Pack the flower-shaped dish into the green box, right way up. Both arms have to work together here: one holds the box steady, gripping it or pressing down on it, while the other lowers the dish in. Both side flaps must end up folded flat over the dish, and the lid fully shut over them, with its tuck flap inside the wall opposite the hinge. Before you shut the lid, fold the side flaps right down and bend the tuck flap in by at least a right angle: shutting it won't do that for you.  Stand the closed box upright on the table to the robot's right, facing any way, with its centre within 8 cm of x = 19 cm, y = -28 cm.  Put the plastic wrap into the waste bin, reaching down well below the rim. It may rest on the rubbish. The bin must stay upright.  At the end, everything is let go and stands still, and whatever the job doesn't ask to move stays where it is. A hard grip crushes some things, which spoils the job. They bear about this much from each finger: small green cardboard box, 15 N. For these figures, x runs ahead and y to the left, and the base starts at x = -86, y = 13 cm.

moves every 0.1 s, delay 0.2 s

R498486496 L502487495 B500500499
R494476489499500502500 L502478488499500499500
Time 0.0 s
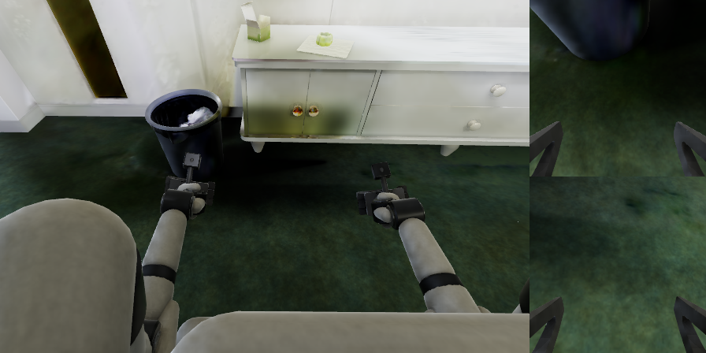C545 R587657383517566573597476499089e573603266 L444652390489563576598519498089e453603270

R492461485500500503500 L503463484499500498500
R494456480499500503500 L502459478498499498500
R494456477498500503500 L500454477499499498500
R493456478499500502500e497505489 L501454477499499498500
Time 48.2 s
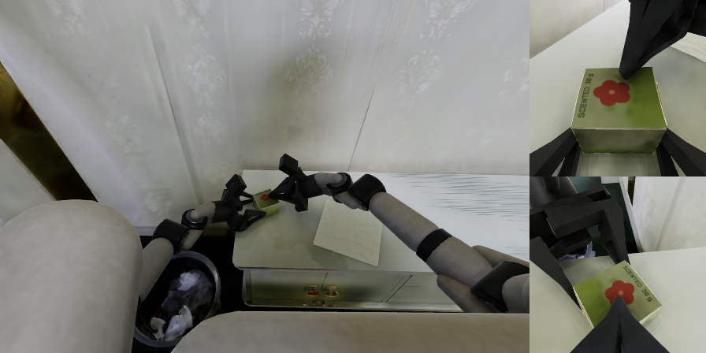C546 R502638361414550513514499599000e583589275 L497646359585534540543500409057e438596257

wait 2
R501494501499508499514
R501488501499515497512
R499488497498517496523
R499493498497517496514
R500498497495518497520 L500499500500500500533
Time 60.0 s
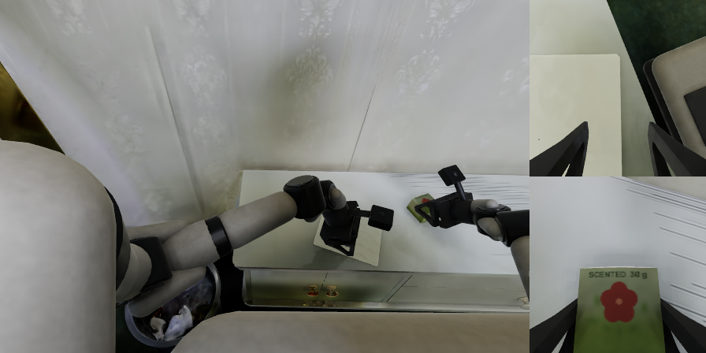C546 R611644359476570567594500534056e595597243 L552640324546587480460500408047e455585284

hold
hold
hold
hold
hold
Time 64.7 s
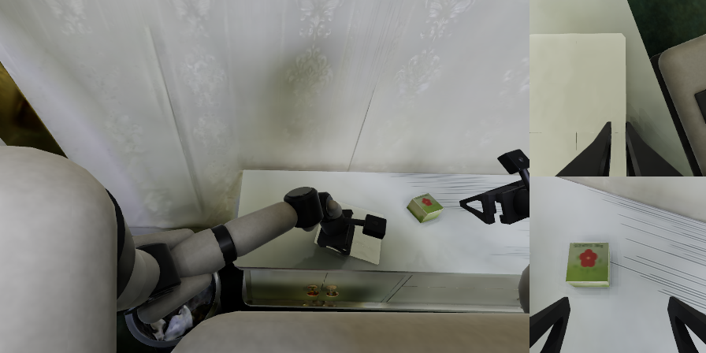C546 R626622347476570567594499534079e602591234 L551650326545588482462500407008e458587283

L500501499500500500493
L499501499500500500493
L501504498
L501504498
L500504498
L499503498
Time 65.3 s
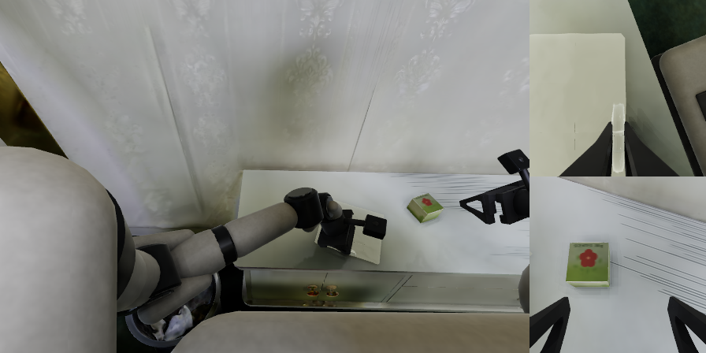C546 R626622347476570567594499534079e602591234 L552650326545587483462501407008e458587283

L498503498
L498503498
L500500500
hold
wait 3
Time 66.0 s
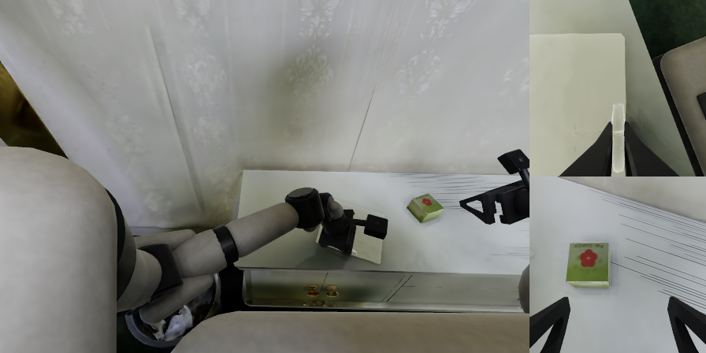C546 R626622347476570567594499534079e602591234 L552650326546587483462501407008e458587283

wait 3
L494490499
L489479499
L481461498
L478450498
L471448501
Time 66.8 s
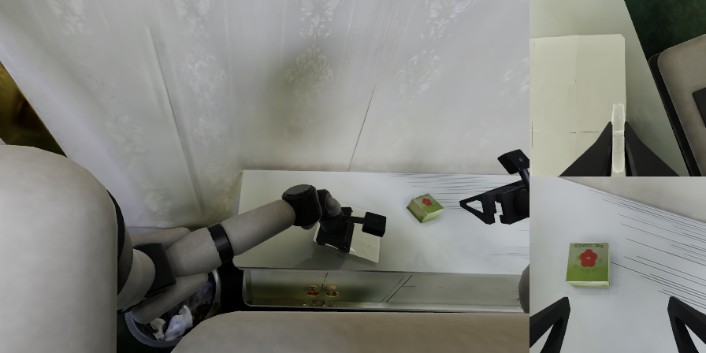C546 R626622347476570567594499534079e602591234 L549643325545587482462500407008e453584283

L465451504
L462465505501497500492
L464478505501494500492
L465486503499493500492
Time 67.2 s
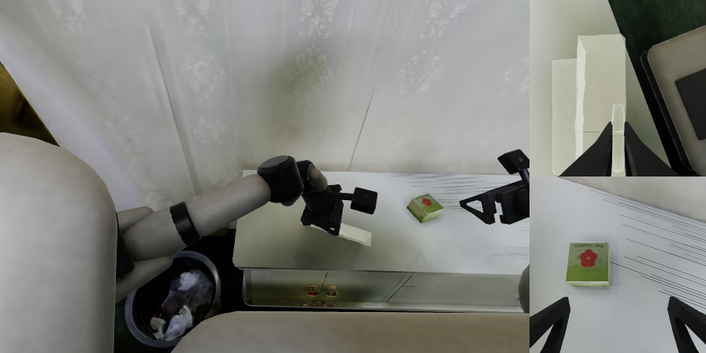C546 R626622347476570567594499534079e602591234 L536624327546587484463503407008e442577283

L478490501499496500492
L478495503500495500492
L472496505499493499492
L464498508500491500492
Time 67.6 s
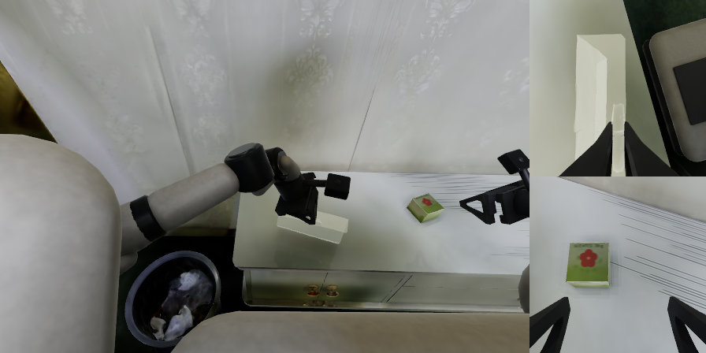C546 R626622347476570567594499534079e602591234 L525621329547588487471502404008e432573279

L476500503500495500492
L479500501499496499492
L472498505499494499492
L464499509500492500492e480484487
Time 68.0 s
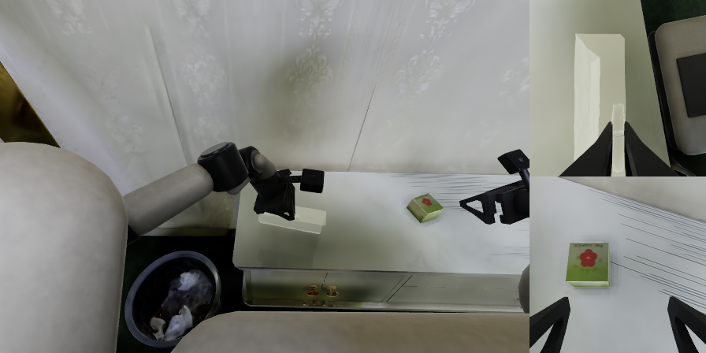C546 R626622347476570567594499534079e602591234 L514622332548587491481501402008e426571274

L478500502500495500492e486486492
L478499503500495500492
L472497507500494499492
L465499509500493500492
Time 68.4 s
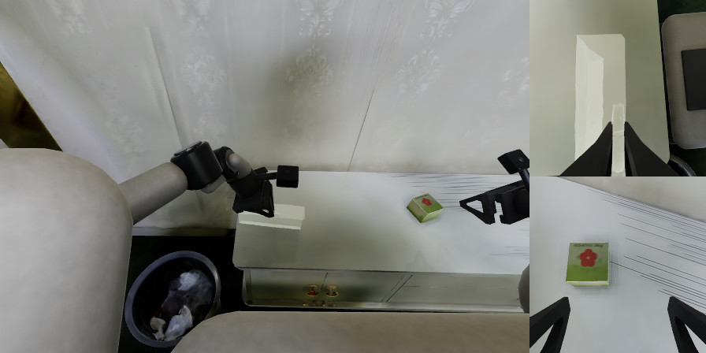C546 R626622347476570567594499534079e602591234 L502623336548587496491500400008e421568270

L478501502500495500492
L479501502500495499492
L473500505499494499492
L466500509500492500492e488482492
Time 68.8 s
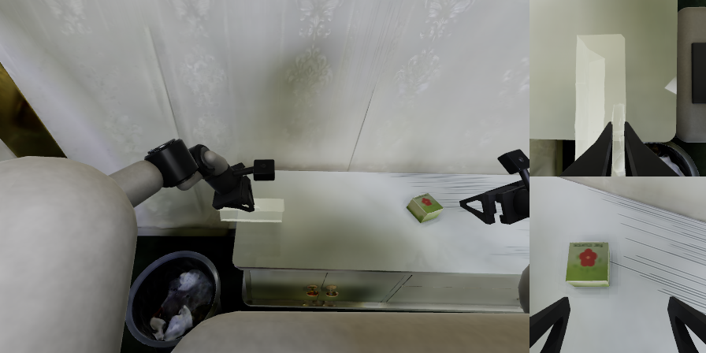C546 R626622347476570567594499534079e602591234 L491623339549587501501501400008e416565266

L478500505500495500492e492484495
L476500504500495500492
L473498508500494499492
L463500510500492501492
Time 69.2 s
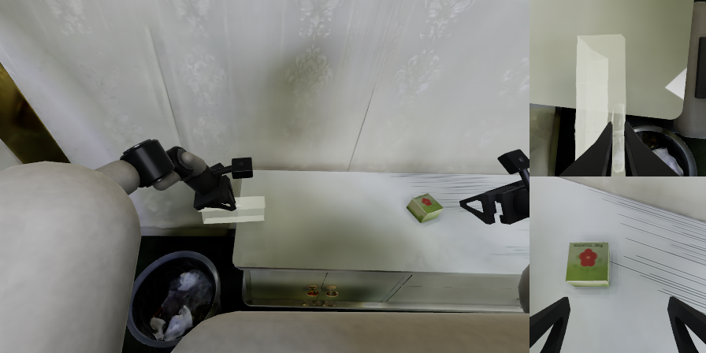C546 R626622347476570567594499534079e602591234 L480624342549587505509501400008e413561263

L476502503499495500492
L478501501500495499492
L473502502500492499492
L463505502500490501492
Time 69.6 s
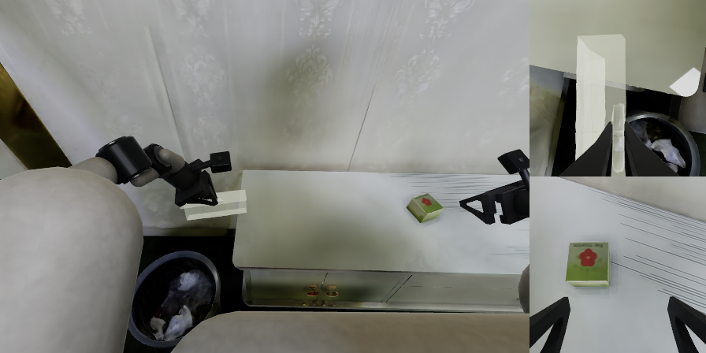C546 R626622347476570567594499534079e602591234 L469625345549587510518501402008e411558261

L477503500499495500492
L481505491499494500492
L479507483499491501492
L473512477498490502492
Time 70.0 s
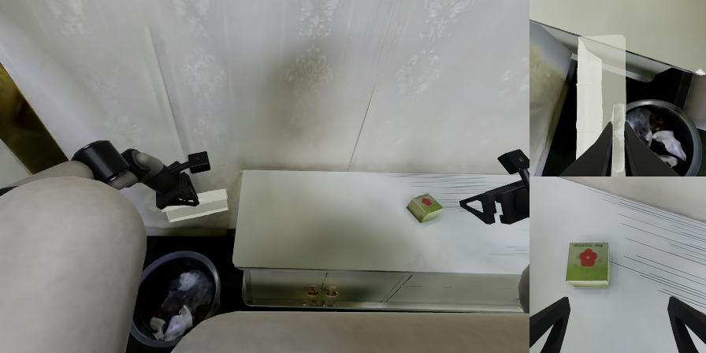C546 R626622347476570567594499534079e602591234 L456627346546587516531501405008e408553257

L485507484499495501492
L490507481499496502492
L492508476500494501492
L487512468498492501492
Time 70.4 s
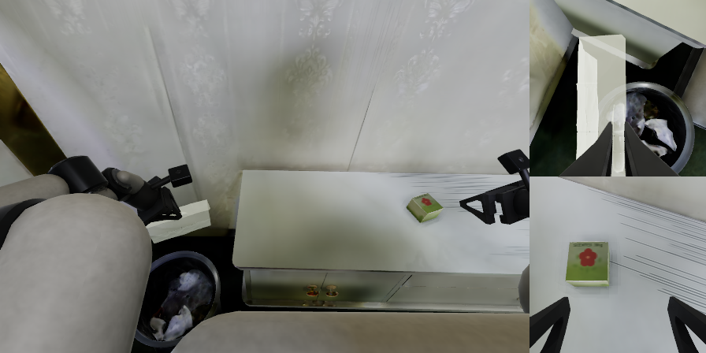C546 R626622347476570567594499534079e602591234 L447632339542589520542501409008e406545254

L491511474497495501492
L494508476498496501492
L495507477499494500492
L493509475498494501492
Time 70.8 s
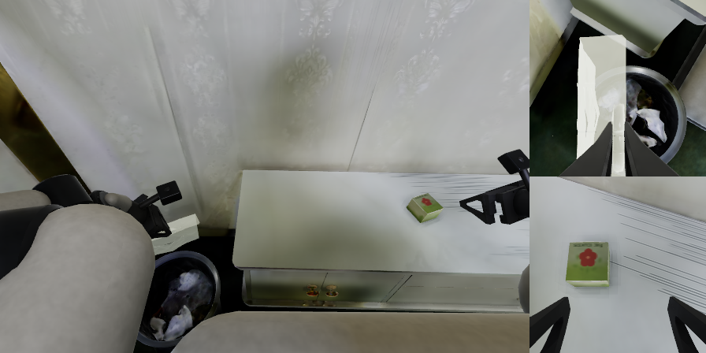C546 R626622347476570567594499534079e602591234 L442636330538590523550501414008e406536253

L495507481499496501492
L500504485499497500492
L500503487499497499492
L501502489
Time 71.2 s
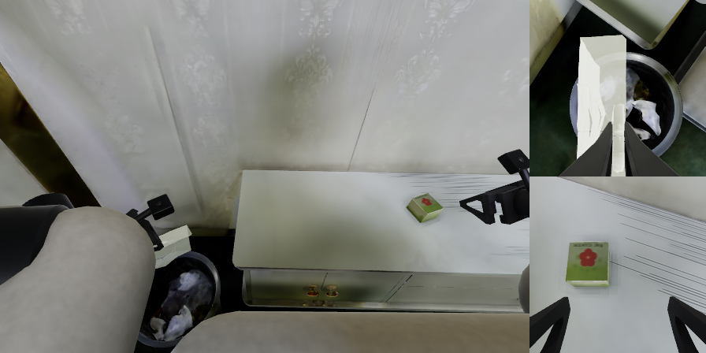C546 R626622347476570567594499534079e602591234 L437640323533591525557502418008e406531253

L501502489499498499492
L501502491
L501502491499498500492
L501501492
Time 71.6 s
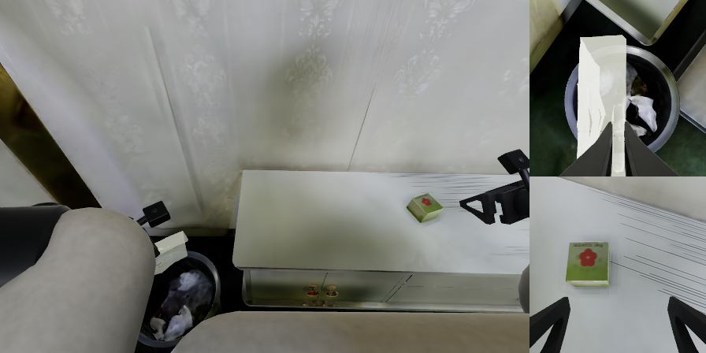C546 R626622347476570567594499534079e602591234 L436641319533591525559501419008e406529252

L502502491499498499492
L504500493
L504499495
L505498498
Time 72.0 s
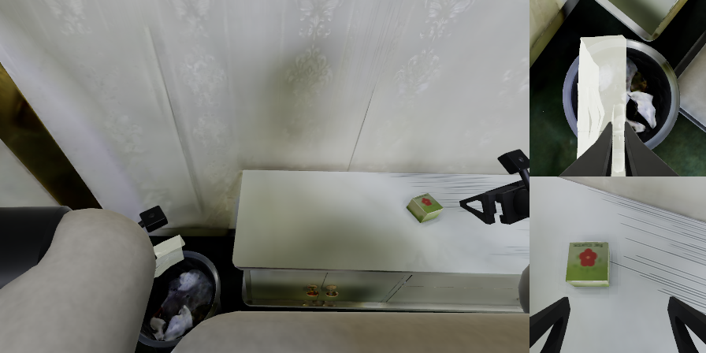C546 R626622347476570567594499534079e602591234 L435642317531591526561502421008e407529252

L505499498
L505498498
L505498498
L504499498
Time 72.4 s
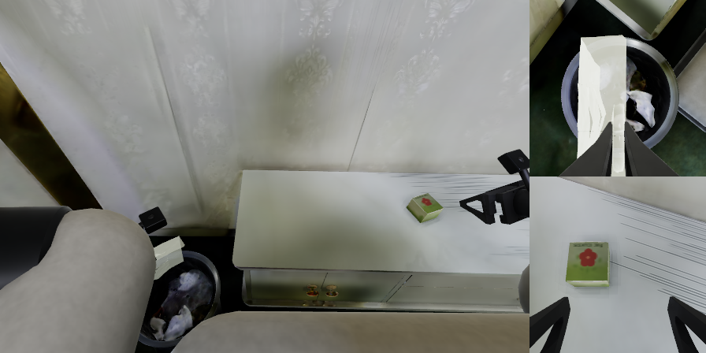C546 R626622347476570567594499534079e602591234 L435642317532591526561501421008e407528252

L502499499
hold
hold
hold
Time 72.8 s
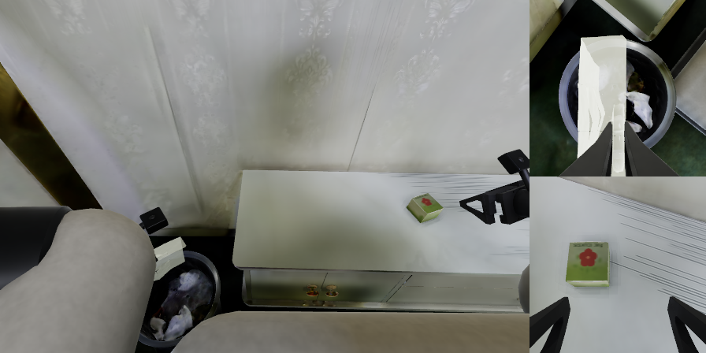C546 R626622347476570567594499534079e602591234 L436642317532591525561501421008e406529252

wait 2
L498507502
L495515503
L495527504499496500492
L496534503499494500492
L500524502500496500492
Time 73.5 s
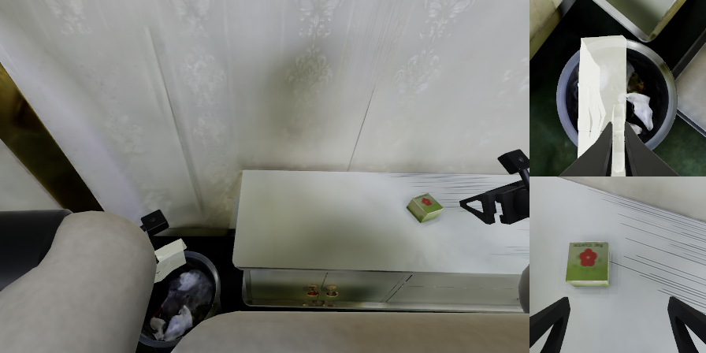C546 R626622347476570567594499534079e602591234 L435647317532591526563500422008e406534252

L500525501501495500492
L498530505501492501492
L498528503500493501492
L502529500500494500492
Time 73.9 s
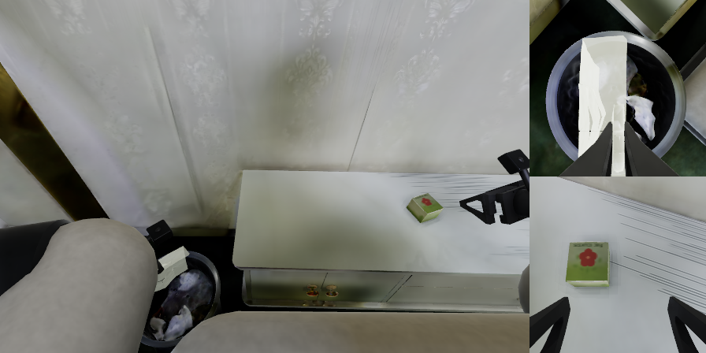C546 R626622347476570567594499534079e602591234 L435659318530591528569500428008e406547250

L498532504501492501492
L497526504501493500492
L502525500500494499492
L498522503501494501492
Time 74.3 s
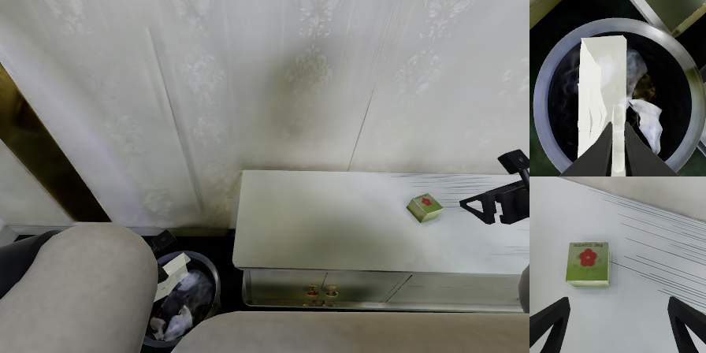C546 R626622347476570567594499534079e602591234 L436671317528591530576498435008e408560247

L498520504501495501492
L499517502500496501492
L497512502500497501492
L497508503501497500492
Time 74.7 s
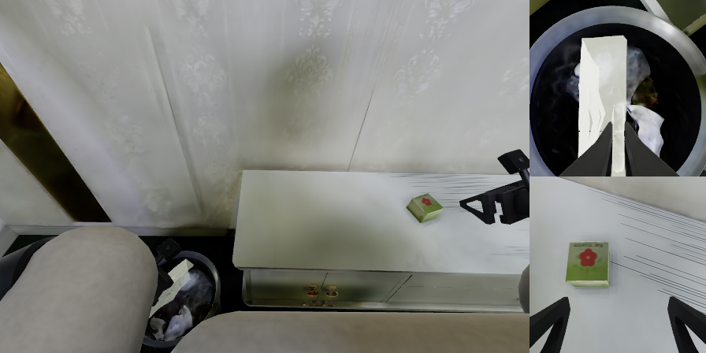C546 R626622347476570567594499534079e602591234 L436679317526591532580499440009e411569245

L496508503
L497509502500498501492
L498508502500498501492
L498507503501498501492
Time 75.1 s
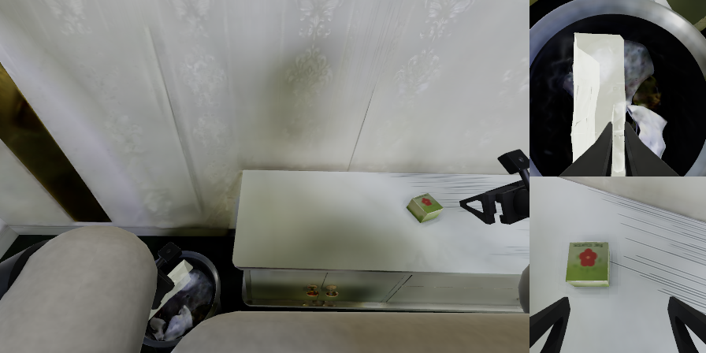C546 R626622347476570567594499534079e602591234 L436682317525591533581499442008e413573244

L496507503501498501492
L496506502
L496503502
L496500503
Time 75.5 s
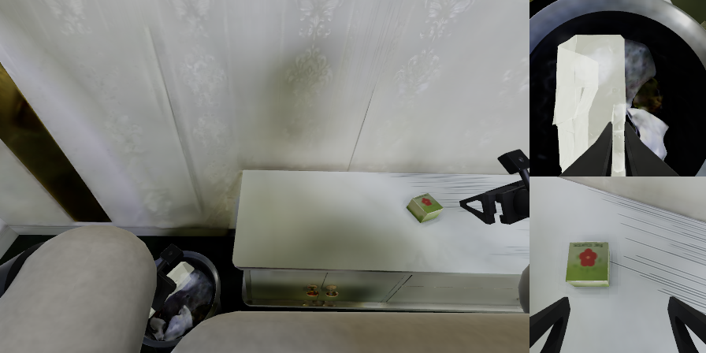C546 R626622347476570567594499534079e602591234 L436685317524591533583499444008e414575244

L496500502
L496500502
L496500502
L497500501
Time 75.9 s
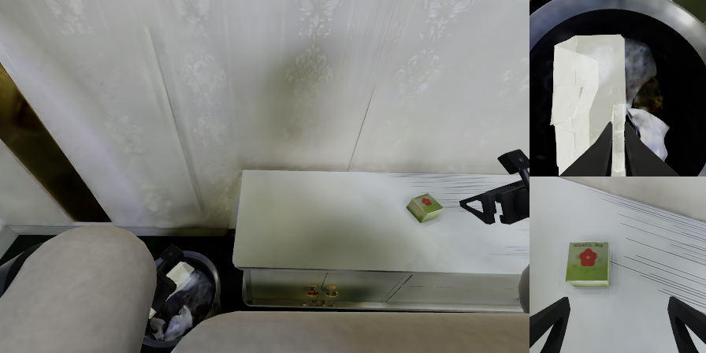C546 R626622347476570567594499534079e602591234 L436685317524591534583499444008e415576244

hold
hold
hold
L500502500
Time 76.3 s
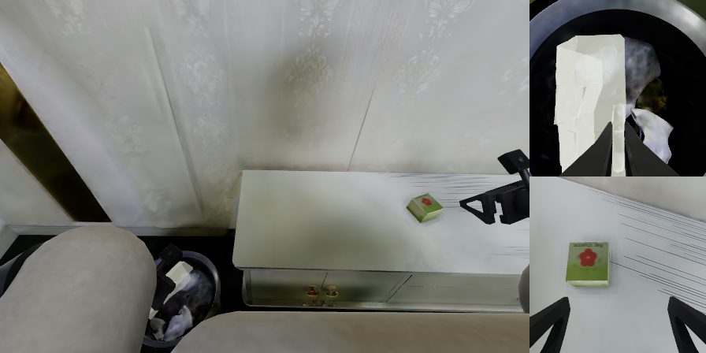C546 R626622347476570567594499534079e602591234 L435685318523591534583500444008e415577244

L500505500
L501506500499499500492
L502506500
L502505501
L501505501
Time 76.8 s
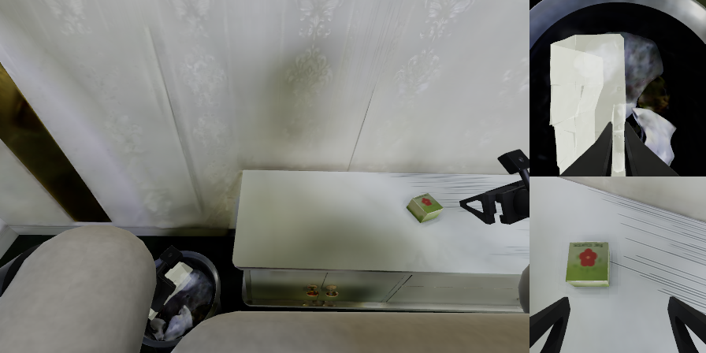C546 R626622347476570567594499534079e602591234 L435688318522591534583500445008e416578244

L501504502
L502505502
L501504501
L502504501
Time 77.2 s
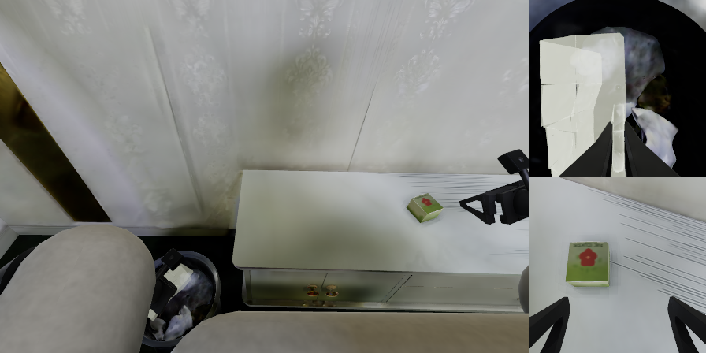C546 R626622347476570567594499534079e602591234 L435691317522592533584500445008e418581244

L502505502
L502505502
L502504503501499499492
L501504503
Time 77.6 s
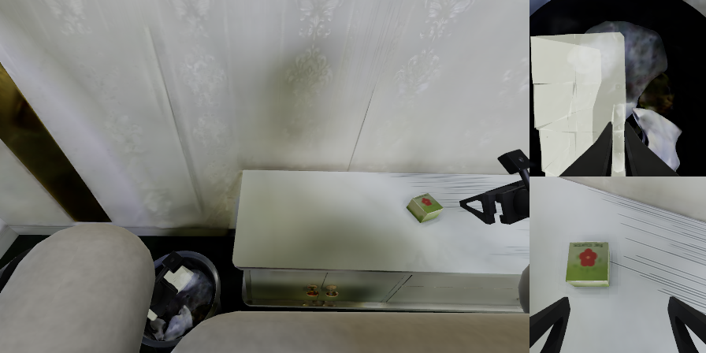C546 R626622347476570567594499534079e602591234 L435694317522592533584500445008e419583244

L501504503
L501505502
L502504503
L501503504
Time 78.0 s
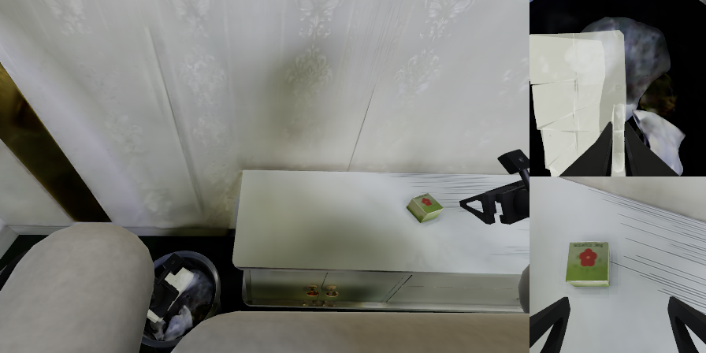C546 R626622347476570567594499534079e602591234 L435697316522592533584500446008e421585244

L501503503
L501504503
L501504503
L501504503
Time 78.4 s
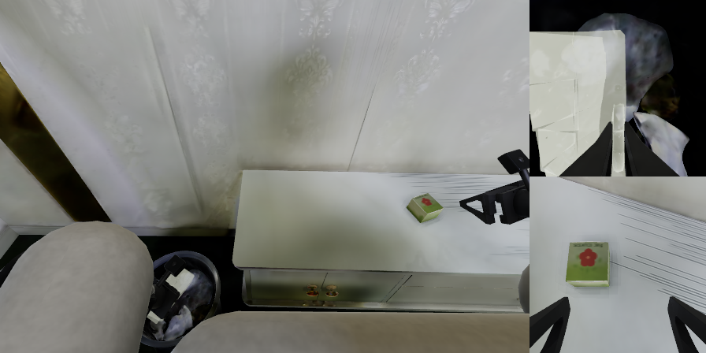C546 R626622347476570567594499534079e602591234 L435699317522592534584500446008e423587245

L501504504
L501503504
L502504504
L501504504
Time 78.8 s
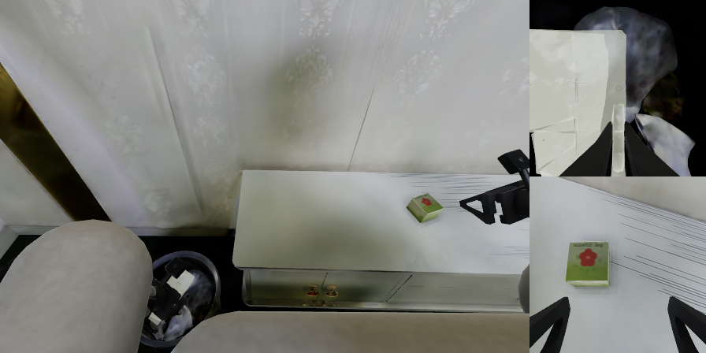C546 R626622347476570567594499534079e602591234 L435702317522592534584500446008e425589245

L501503503
L501504503
L500504503
L501504503
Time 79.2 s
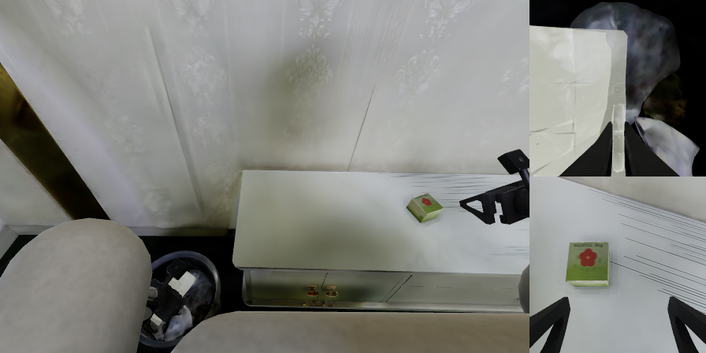C546 R626622347476570567594499534079e602591234 L435704317522592534584500446008e427590246

L502504504501499499492
L502504504
L502503503
L501504503
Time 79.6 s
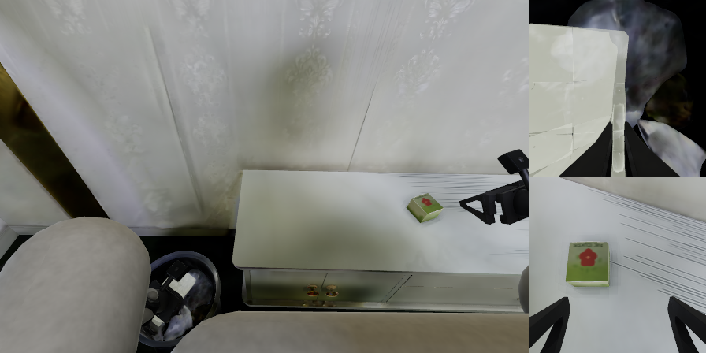C546 R626622347476570567594499534079e602591234 L435707317522591534585500447008e429592247

L500504504
L501504504
L502501504
L502498504
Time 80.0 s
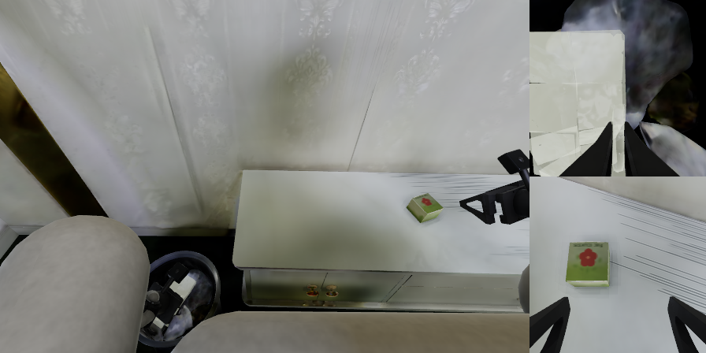C546 R626622347476570567594499534079e602591234 L434710317522591534585500447008e431594248

L501497504
L500497503
L500497503
L501497503
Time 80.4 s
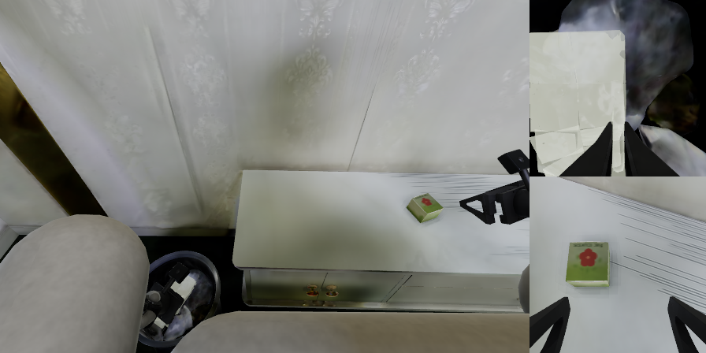C546 R626622347476570567594499534079e602591234 L435710317522591534585500447008e431594248

L500497503
L500498502
hold
hold
hold
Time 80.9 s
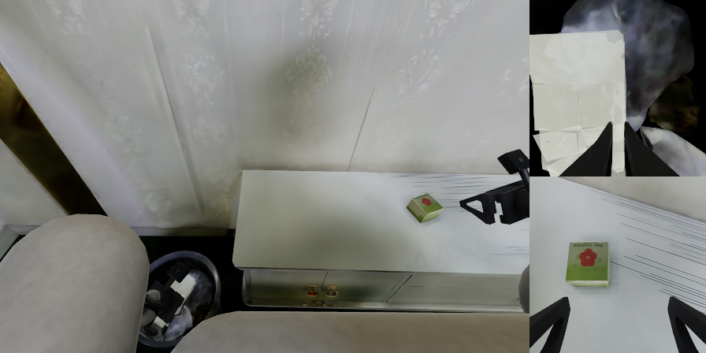C546 R626622347476570567594499534079e602591234 L435710317522591534585500447008e431594249

hold
L500499500500500500527
L500499500500500500527
L501499500500500500521
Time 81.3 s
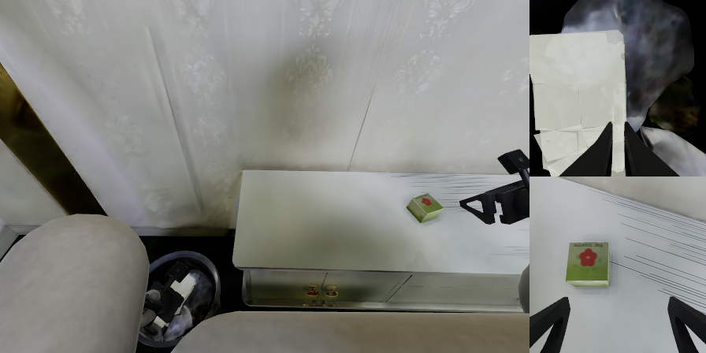C546 R626622347476570567594499534079e602591234 L435710317522591534585500447014e431594249

hold
hold
hold
hold
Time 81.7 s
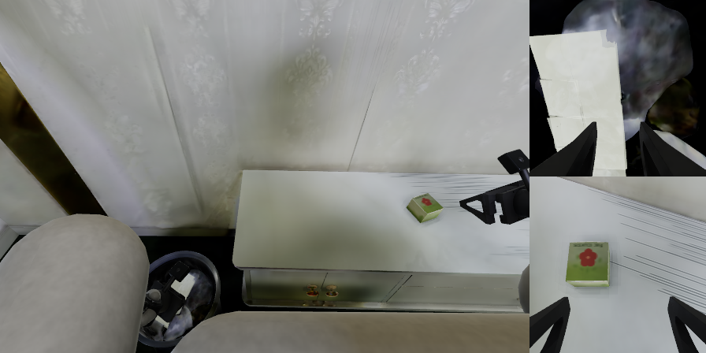C546 R626622347476570567594499534079e602591234 L435709318522591535585500447034e431594249

L500491499499501500500
L500482500499502500500
L497469499500504501500
L495462496500504502500
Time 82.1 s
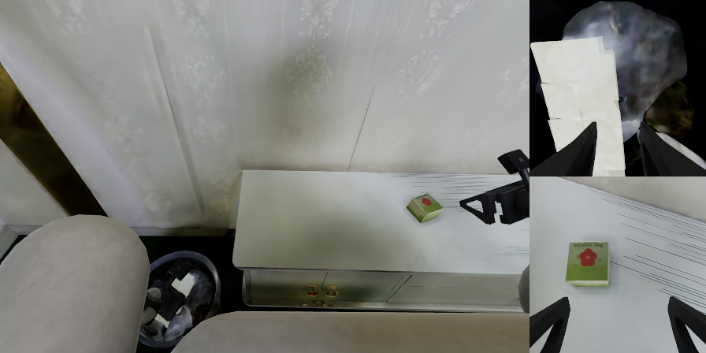C546 R626622347476570567594499534079e602591234 L436705319524591535584499445034e428591247

L495458493498505502500
L495457492498505501500
L494456495499505501500
L494459494499505502500
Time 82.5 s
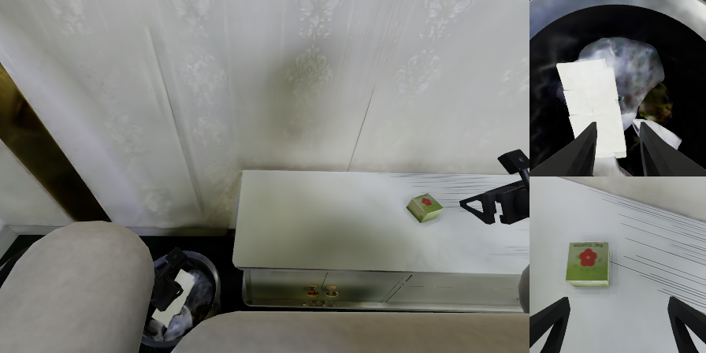C546 R626622347476570567594499534079e602591234 L437687320526590534580499440034e417579245

L494468495499504502500
L495476496499503502500
L495489497
L497497497
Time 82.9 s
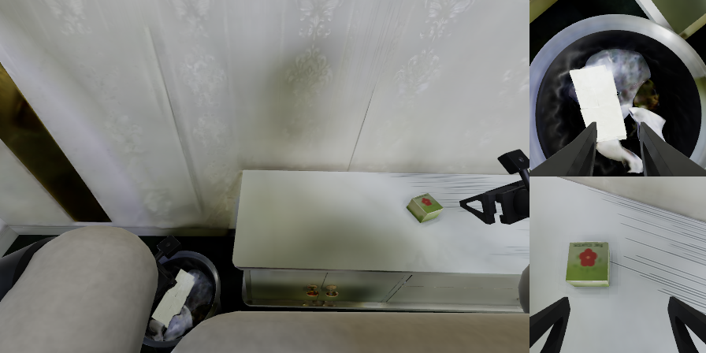C546 R626622347476570567594499534079e602591234 L436674319527591532576500436034e410567245

L498501497
L499501497
L499501497
L499501497
L499500498
hold
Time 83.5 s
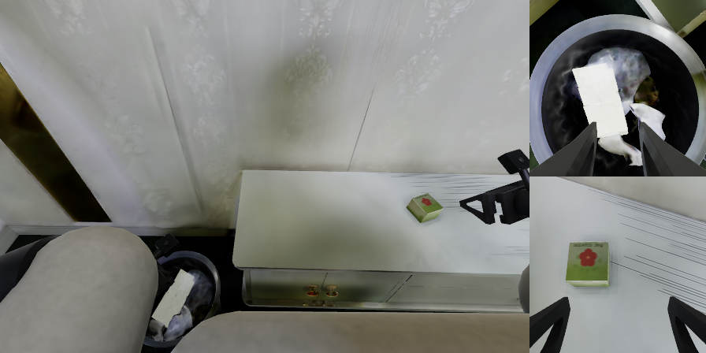C546 R626622347476570567594499534079e602591234 L435673318527591532576500435034e409564246

hold
hold
hold
hold
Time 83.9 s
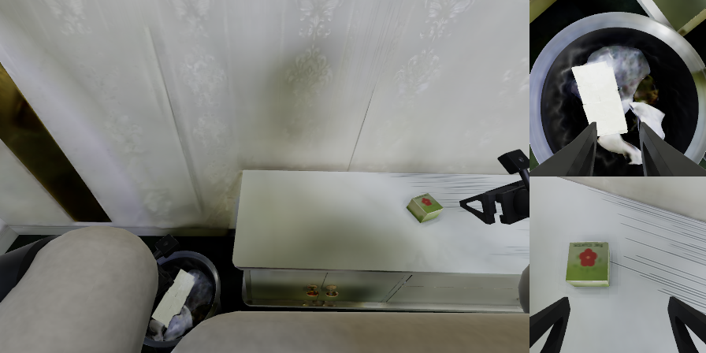C546 R626622347476570567594499534079e602591234 L435673318526591531576500435034e409564246

hold
hold
hold
hold
